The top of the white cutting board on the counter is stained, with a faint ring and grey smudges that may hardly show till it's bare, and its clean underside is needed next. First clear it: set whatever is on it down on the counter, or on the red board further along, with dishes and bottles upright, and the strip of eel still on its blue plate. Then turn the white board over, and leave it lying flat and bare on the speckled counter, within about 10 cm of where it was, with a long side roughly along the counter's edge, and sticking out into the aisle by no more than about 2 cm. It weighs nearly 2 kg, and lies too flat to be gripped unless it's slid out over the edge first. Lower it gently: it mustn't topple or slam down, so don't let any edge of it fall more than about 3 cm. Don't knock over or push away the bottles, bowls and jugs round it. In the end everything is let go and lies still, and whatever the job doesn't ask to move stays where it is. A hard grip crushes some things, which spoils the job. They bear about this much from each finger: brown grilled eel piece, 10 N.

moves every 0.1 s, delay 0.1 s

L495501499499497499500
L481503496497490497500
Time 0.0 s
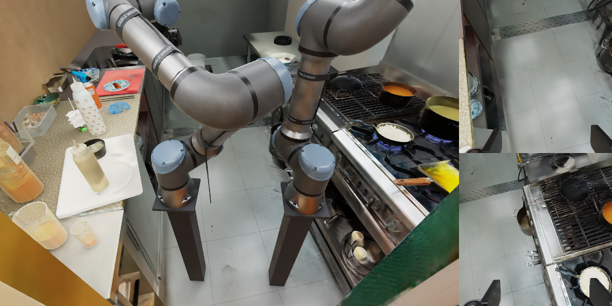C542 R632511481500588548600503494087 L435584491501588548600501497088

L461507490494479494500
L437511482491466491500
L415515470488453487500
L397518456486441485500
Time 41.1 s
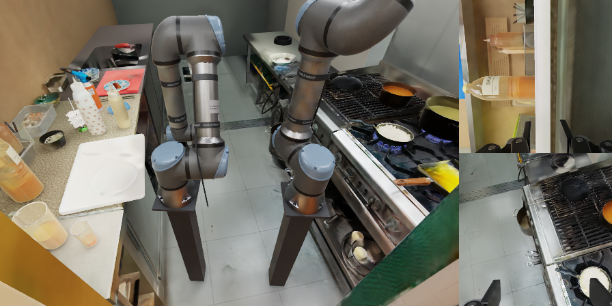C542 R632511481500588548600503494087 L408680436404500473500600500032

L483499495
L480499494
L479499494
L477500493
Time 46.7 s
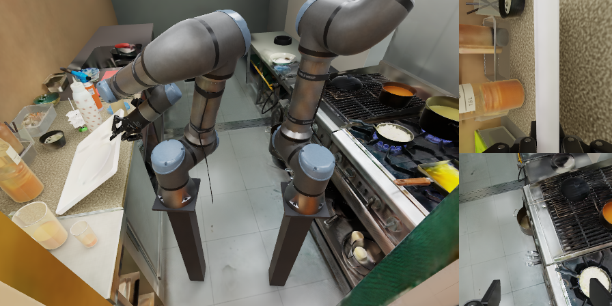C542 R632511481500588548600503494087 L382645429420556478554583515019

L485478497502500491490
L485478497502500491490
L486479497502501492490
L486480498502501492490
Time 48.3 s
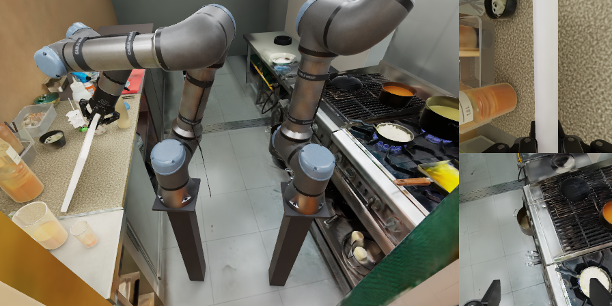C542 R632511481500588548600503494087 L370627427442580485578560520020

L488480501503501490490
L488479502503501489490
L488478502503501487490
L488477503504501486490
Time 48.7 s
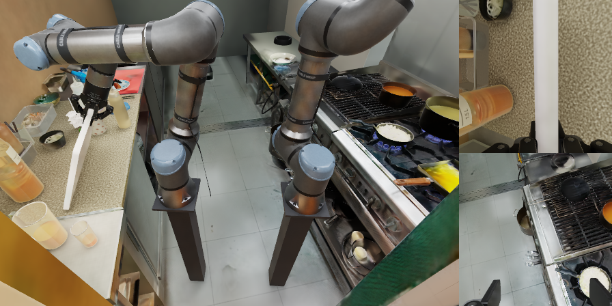C542 R632511481500588548600503494087 L367623427450585487583552520020

L489476503504501484490
L489476504505501482490
L491478503504501483490
L492480504505502481490
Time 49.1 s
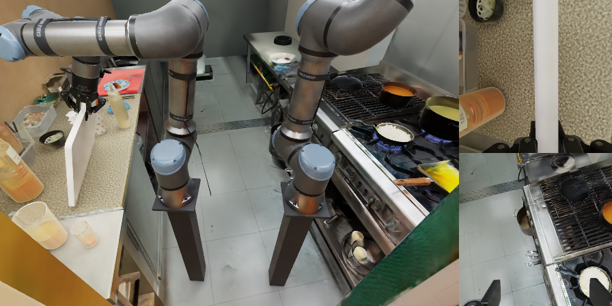C542 R632511481500588548600503494087 L365618428462592491589539522020

L493481505505502480490
L495484506505502479490
L496487506505502478490
L497490506505502480490
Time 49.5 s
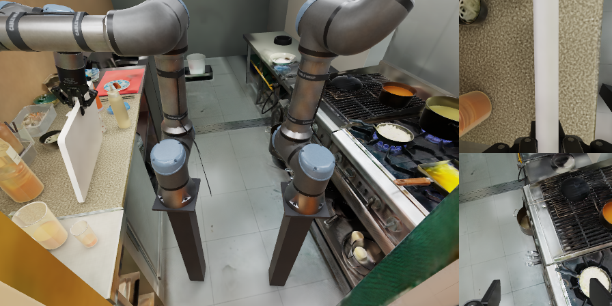C542 R632511481500588548600503494087 L363614429478597495595523522020

L498493505504502482490
L498495504503501486490
L499497503502506489490
L499498503502511491490
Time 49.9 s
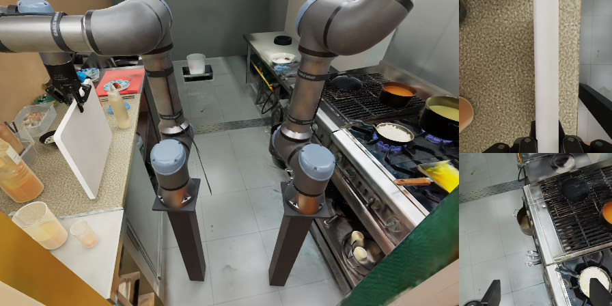C542 R632511481500588548600503494087 L363612430493600498598507521019

L499498502501523494490
L499498502500533496490
L499498501500546498490
L499498501500557499490
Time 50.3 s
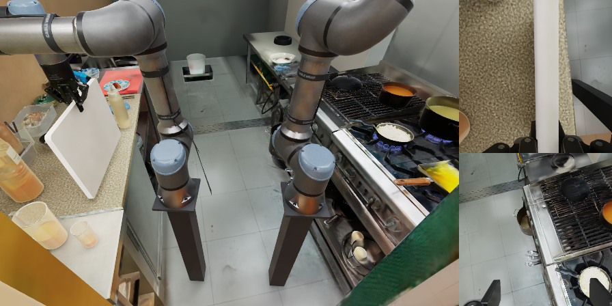C542 R632511481500588548600503494087 L363612430499600500600501505019

L500498501500569499490
L500498501500579500490
L500498500500586500490
L499498500500591500490
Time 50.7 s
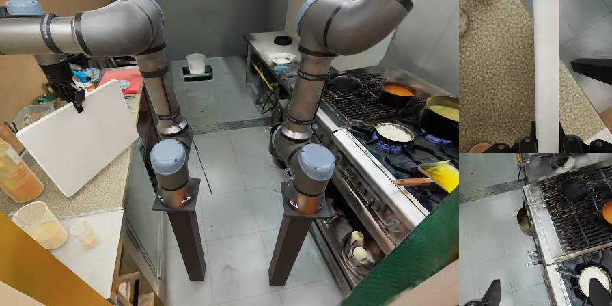C542 R632511481500588548600503494087 L363612430500600500588500453019

L499499500500594500490
L499499500500596500490
L499499500500599500490
L500499501500602500490
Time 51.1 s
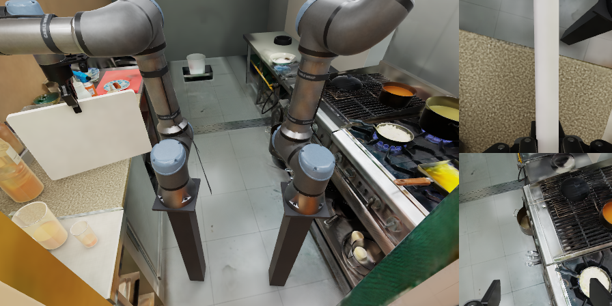C542 R632511481500588548600503494087 L363612430500600500537500407019

L500498501500603500490
L500498501500603500490
L500498501501600500490
L499498501501597500490
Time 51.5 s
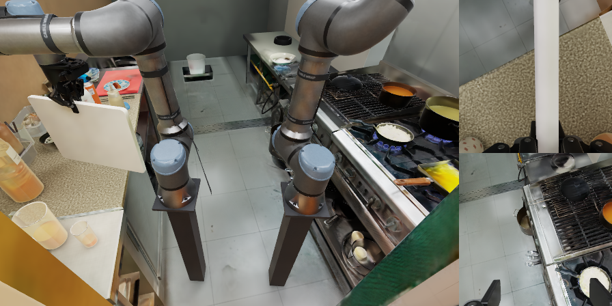C542 R632511481500588548600503494087 L363612430500600500468500405019

L499498501501588500490
L499498500500578500490
L499498500499563502490
L499498500499548504490
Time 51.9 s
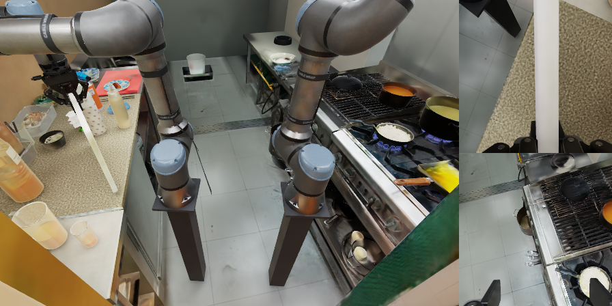C542 R632511481500588548600503494087 L363612430501600500415501448019

L499499500498531506490
L499499500498519508490
L499499500498510508490
L499499500498505507490
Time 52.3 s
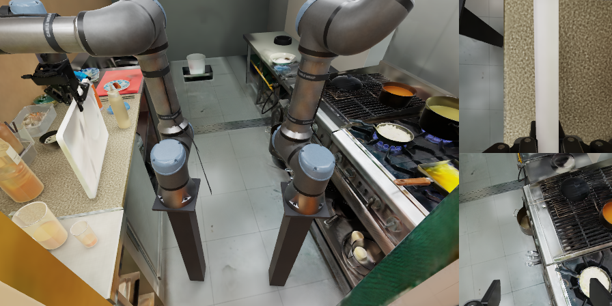C542 R632511481500588548600503494087 L363612430497600499403497476019

L500499500498503507490
L500499500499501506490
L500499500499501506490
L500499500499501506490
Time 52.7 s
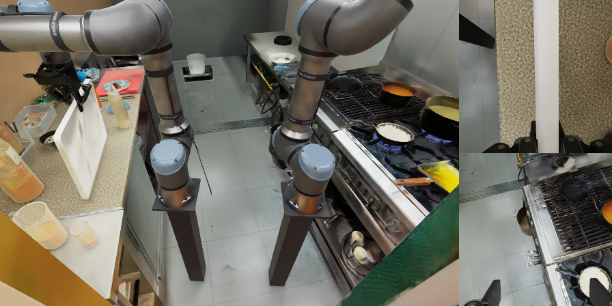C542 R632511481500588548600503494087 L363612430491600498403491479019

L499499500499500506490
L499499500499500506490
L499499500499500505490
L500499500499500505490
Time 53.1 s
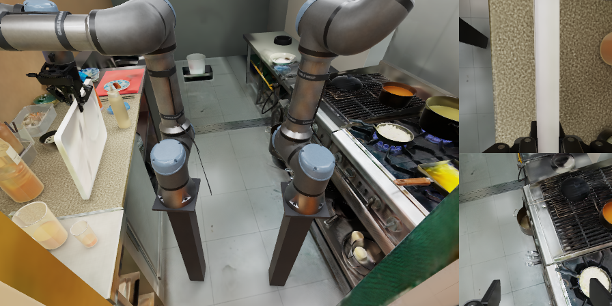C542 R632511481500588548600503494087 L363613430487599497403487479019

L500500500499500505490
L500500500499500505490
L500499500499501504490
hold
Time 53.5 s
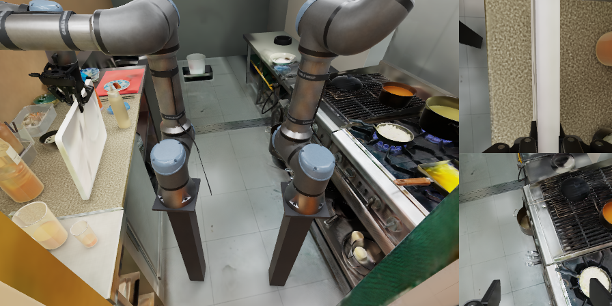C542 R632511481500588548600503494087 L363613430484599497404483479019

hold
hold
hold
hold
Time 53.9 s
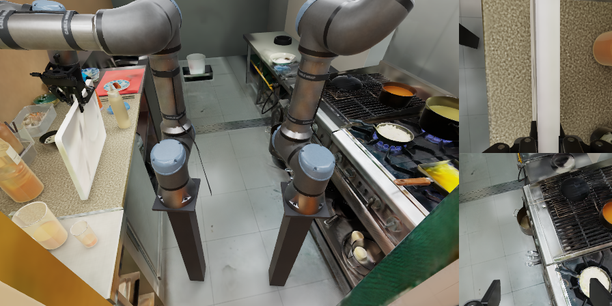C542 R632511481500588548600503494087 L363613430482598496404481480019

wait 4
L499501500
L499501500500499502490
L499502500499499504490
L500503500499499505490
L501505500498500507490
L501506500498500509490
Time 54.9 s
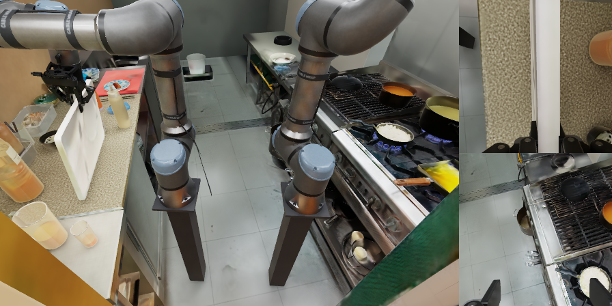C542 R632511481500588548600503494087 L362613430479598496404478480019

L502509500498500512490
L502511501497500514490
L503514501497500516490
L504516501496500517490
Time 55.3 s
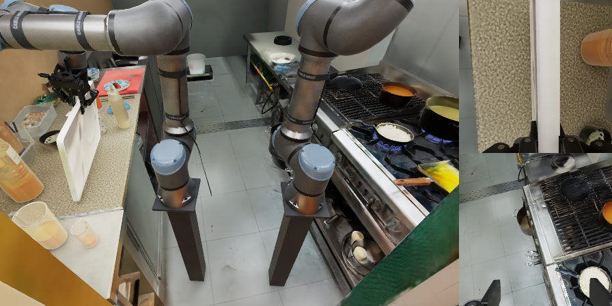C542 R632511481500588548600503494087 L362615430470595494407469481019

L505519501496500518490
L506521501496500518490
L505518501497500515490
L506518501497500514490
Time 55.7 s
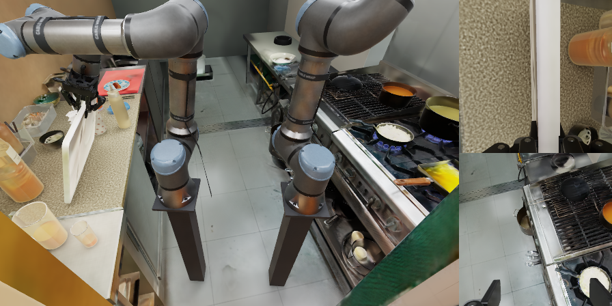C542 R632511481500588548600503494087 L364619431456590491412455482019

L506518501497500514490
L506518501498500513490
L507519501498500513490
L508520501498500513490
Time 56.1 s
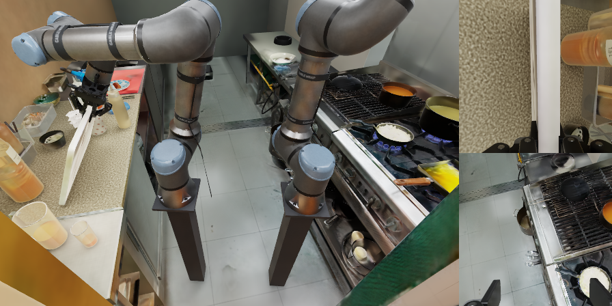C542 R632511481500588548600503494087 L365623431446584489418445483020

L509521501498500513490
L509520501497500513490
L510520502497500512490
L511520502497499512490
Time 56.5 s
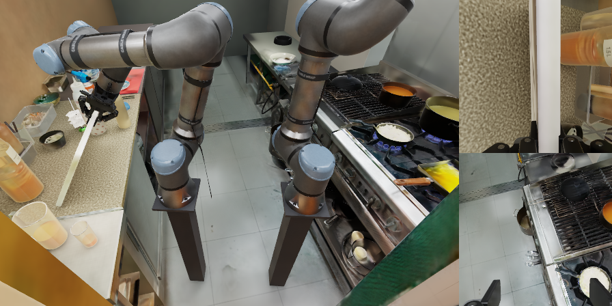C542 R632511481500588548600503494087 L367628431438577487424437485020

L511520502498499511490
L512521502498500511490
L512521502498500511490
L510518501498500509490
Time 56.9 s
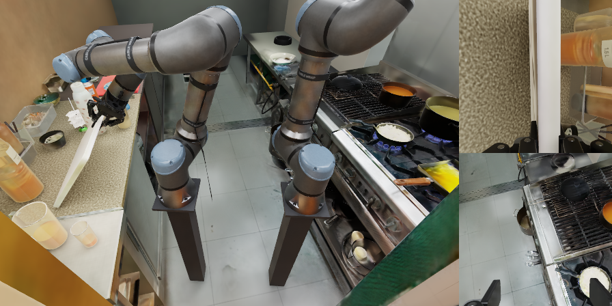C542 R632511481500588548600503494087 L370633432431571486431429486020

L510518501498500509490
L511518502498500508490
L512519502498500509490
L514520502498500509490
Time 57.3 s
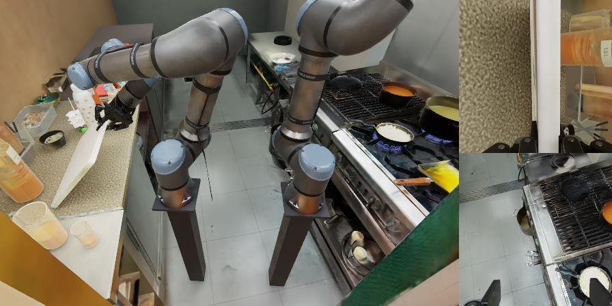C542 R632511481500588548600503494087 L372637432425565485437424487019

L514521502498500509490
L515522502498500509490
L513520502498500509490
L513520502498500509490
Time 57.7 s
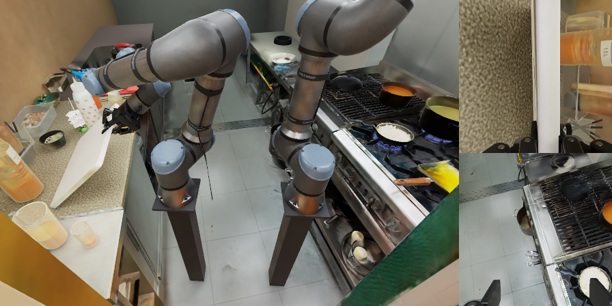C542 R632511481500588548600503494087 L375641433421558484443419488019

L512521502498500509490
L512521501498500509490
L513522501498500509490
L513522501498500509490
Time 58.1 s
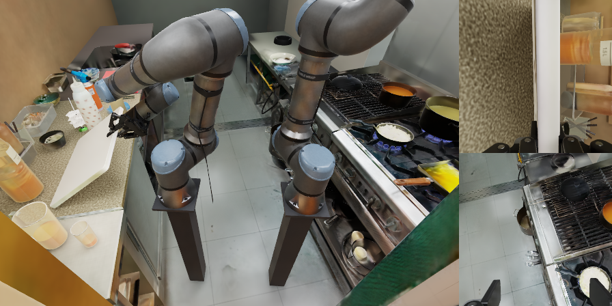C542 R632511481500588548600503494087 L378646434416552483449414490019

L513522501498500509490
L512521501498500509490
L511521501498500509490
L511522501498499509490
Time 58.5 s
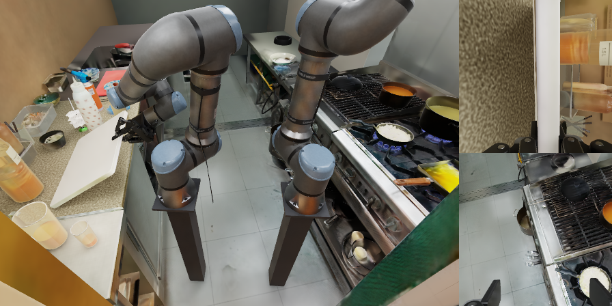C542 R632511481500588548600503494087 L381651434412545482456411491019

L510522501498499509490
L510523500498499510490
L510523500498500510490
L511523500497500510490
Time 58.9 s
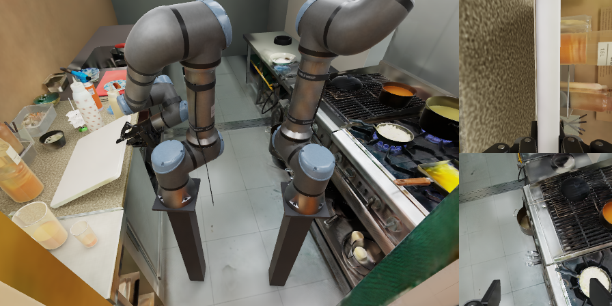C542 R632511481500588548600503494087 L383656435409538481463407492019

L509519500498500508490
L508520500498500508490
L508520499498500508490
L507522499498500509490
